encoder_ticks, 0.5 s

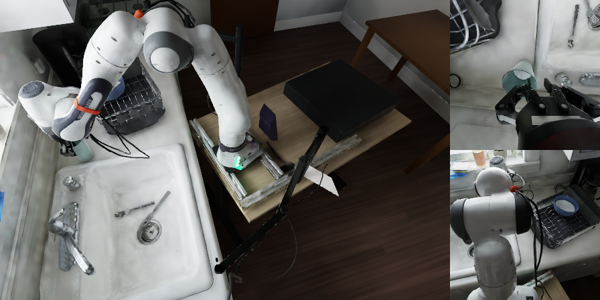R joints -23 20 1 -112 -8 143 -1, 605 -256 117, 14 -14 -98, 23 97 -11, 42. Camera 336 534 922, -28 -49 -82, -87 49 0
1785,2276,2062,768,1952,3670,2033,42

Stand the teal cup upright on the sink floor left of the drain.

1787,2287,2058,772,1944,3677,2036,42
